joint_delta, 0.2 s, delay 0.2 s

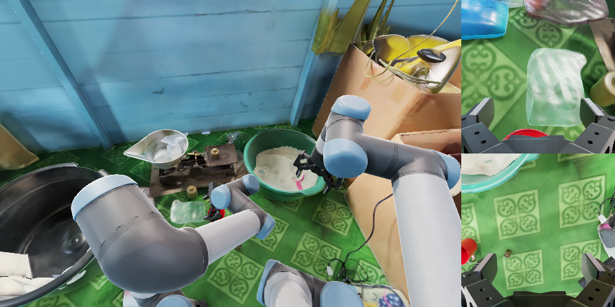R joints -204 -116 117 -88 -89 19, 326 -216 440, -4 3 -100, -68 -73 1, 85. L joints -227 -82 125 -102 -60 -151, 404 158 135, 6 66 -75, 99 5 12, 85. Camera -43 71 1008, 66 -4 -75, -4 -100 1

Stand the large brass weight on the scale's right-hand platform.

L527423552391478563501
